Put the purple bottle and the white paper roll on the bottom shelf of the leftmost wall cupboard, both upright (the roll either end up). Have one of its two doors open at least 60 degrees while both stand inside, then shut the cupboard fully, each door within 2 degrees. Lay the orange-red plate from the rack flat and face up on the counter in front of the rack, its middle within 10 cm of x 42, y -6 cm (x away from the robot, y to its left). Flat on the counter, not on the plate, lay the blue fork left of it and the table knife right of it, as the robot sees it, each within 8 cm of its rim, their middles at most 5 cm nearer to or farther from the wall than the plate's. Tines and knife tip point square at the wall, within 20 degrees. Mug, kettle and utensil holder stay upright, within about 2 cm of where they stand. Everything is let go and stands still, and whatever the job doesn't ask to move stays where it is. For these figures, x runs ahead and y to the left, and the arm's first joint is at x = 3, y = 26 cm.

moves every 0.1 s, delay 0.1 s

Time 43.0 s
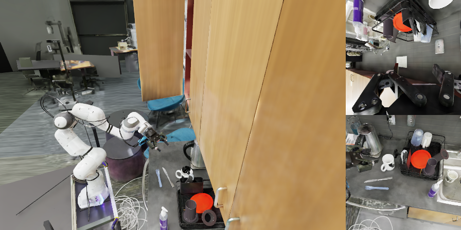C531 R483717496569540439567498575076e325669513

R495522472497510500500
R496523471496510500500
R496525471496510500500
R496530467497511501500
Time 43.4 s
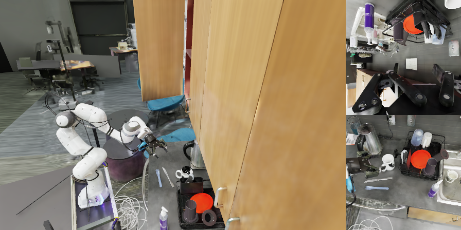C531 R481724487562539432574498567076e327670516

R498526473497509501500e521495509
R499527472498510502500
R500528471498510502500
R499532468498512502500
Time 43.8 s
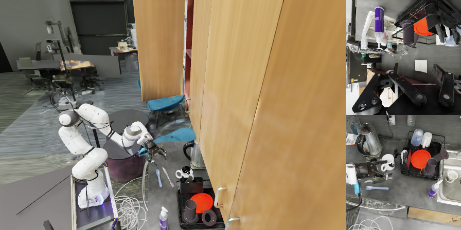C531 R479732477555538426581498559076e331669518

R501527474498509502500
R501528474499509502500
R500529472499510501500
R499532468498511501500
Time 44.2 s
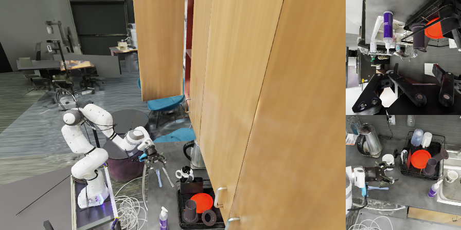C531 R477739468547538421586499551076e338667519

R500528475498509502500
R501529474499509502500
R502529473499510502500
R503531469499511501500
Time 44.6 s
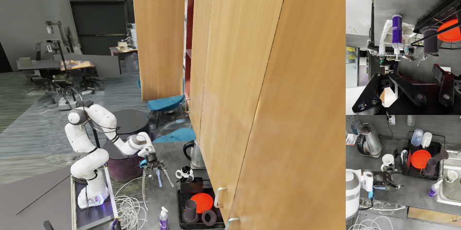C531 R475747459539538416591499541076e346665519

R506526476500508501500
R510528476501508502500
R513529474501508502500
R515532471501509501500
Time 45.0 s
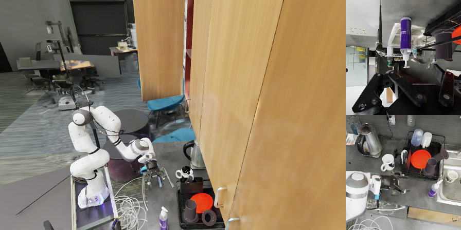C531 R472755449530537412595499532076e356663515

R515528477501507501500
R517529479502506501500
R518526482503505501500
R518524484503505501500
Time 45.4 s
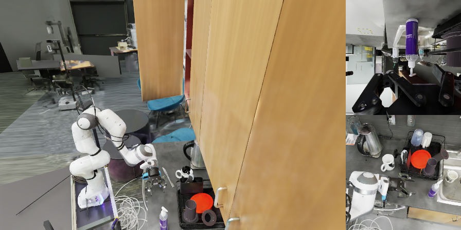C531 R473762440523536409597500524076e368661505

R518522486503504501500
R517519489503504501500
R515517492503503501500
R513513495502502501500
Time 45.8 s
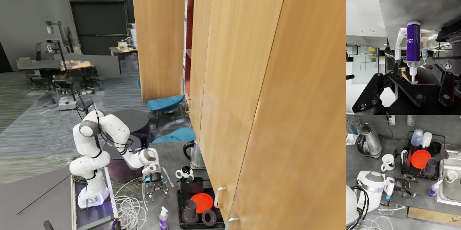C531 R475769433518536409598500520076e377661491

R512511496
R511508496502502501500
R510507495
R510507494
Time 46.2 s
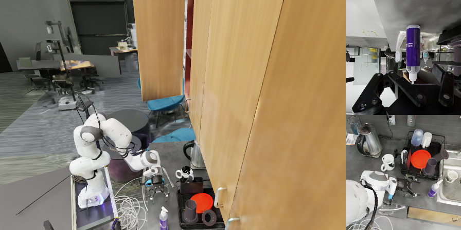C531 R476772432517537409598500518076e381662483

R509505495
R507504497
R507502499
R506500500
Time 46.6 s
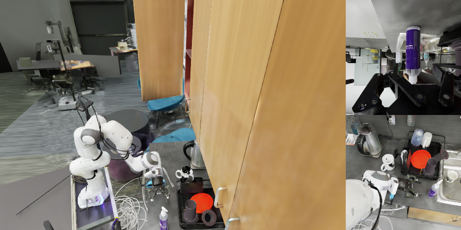C531 R477774430516538409598500517076e383663479

R506499501
R506498501
R505499501
R504500501
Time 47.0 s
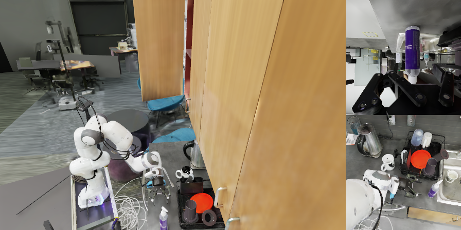C531 R478774430516538409599499517076e384664478

R502500501
hold
hold
hold
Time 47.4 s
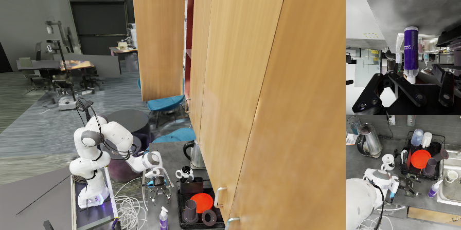C531 R479774430516538409599499517076e384664477

hold
hold
R500500496
R501501493
R503504483499501500500
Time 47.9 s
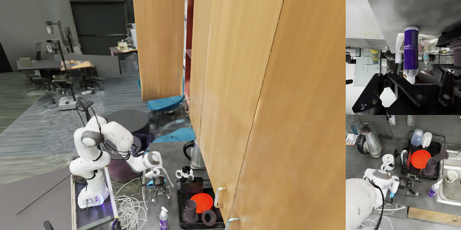C531 R479774430516538409599500517076e384664477

R505506474
R508510466
R509514462
R510515461
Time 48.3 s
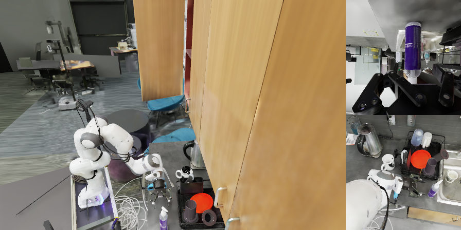C531 R479774424515537408599501517076e385665474

R511516461
R511514466
R510512470
R509509479502500500460
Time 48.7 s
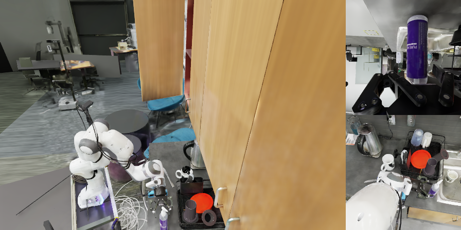C531 R481776411514536408599501515076e387668466

R507507485502499500460
R506505493502499500460
R504504497502498500460
R503504500502498500460
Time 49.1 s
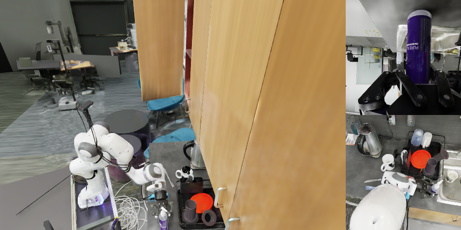C531 R482777406513536408599501515055e388669462

R502505500502498500460
R502505500502498500460
R502505500502498500460
R502501502
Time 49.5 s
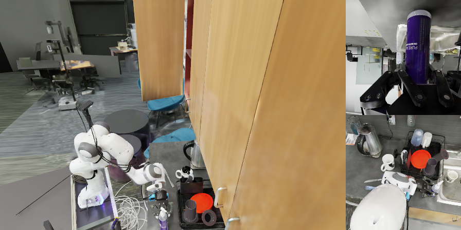C531 R483777406513536408599501515048e388669462

R501497504
R500486509
R498475514
R495463517
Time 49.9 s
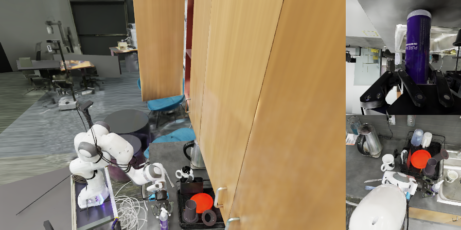C531 R484777407515538409599501517048e387669463

R492452518
R491453515497502499490
R489459512496502499490
R487472508496502500490
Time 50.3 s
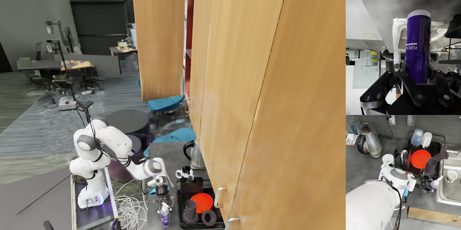C531 R485769411516540410598500517048e384665471

R486483505
R487489503
R488492502
R489492502
